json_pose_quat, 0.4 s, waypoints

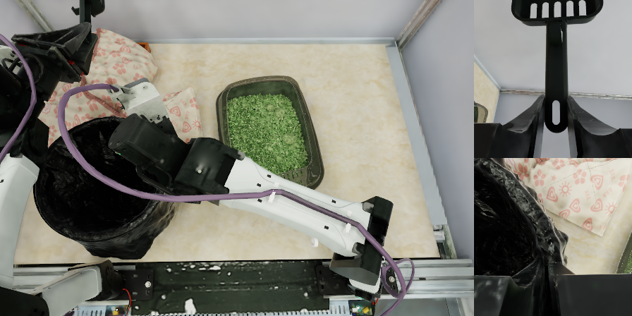R 275 161 245, 66 45 -60, 51 -86 -8, 5. L 447 271 370, 97 -26 -2, 3 4 100, 21. Camera 39 3 789, 35 -2 -94, -2 -100 1
{"right": {"position": [0.275, 0.161, 0.245], "rotation": [0.153, -0.866, -0.222, -0.422], "gripper": 0.005}, "left": {"position": [0.447, 0.271, 0.370], "rotation": [0.566, 0.556, 0.449, 0.411], "gripper": 0.021}}

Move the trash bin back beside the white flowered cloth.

{"right": {"position": [0.276, 0.161, 0.251], "rotation": [0.161, -0.863, -0.218, -0.427], "gripper": 0.000}, "left": {"gripper": 0.000}}
